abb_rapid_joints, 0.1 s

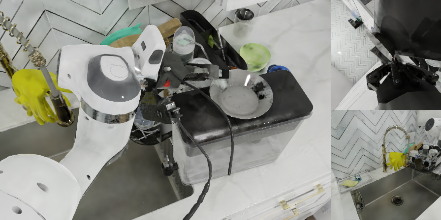R joints 68 25 -53 -95 -59 125 51, 738 117 290, 63 -70 -33, 31 62 -72, 5. Camera 259 7 832, 51 27 -82, 46 -89 -1
MoveAbsJ [68.2,25.0,-53.0,-94.5,-59.1,125.2,51.3], vmax, fine, tool0;
g_MoveTo 4.6;

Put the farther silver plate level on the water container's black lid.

MoveAbsJ [68.6,24.2,-53.1,-96.3,-59.8,126.3,51.7], vmax, fine, tool0;
g_MoveTo 0.0;
